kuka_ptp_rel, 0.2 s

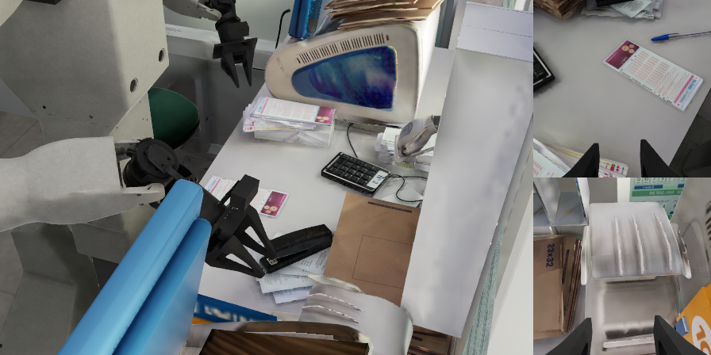R joints 23 -60 -3 131 -77 -26 -44, 495 -375 286, 84 -9 -53, -11 -99 0, 41. L joints -58 28 23 -136 7 14 50, 239 247 176, 48 -67 -57, -82 -58 -2, 27. Camera 705 -997 989, -24 73 -64, 95 31 0

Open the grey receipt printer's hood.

R: PTP_REL {A1 -0.13, A2 -0.01, A3 0.14, A4 -0.06, A5 -0.05, A6 -0.06, A7 -0.07}
R: GRIP(41.0)
L: GRIP(27.3)
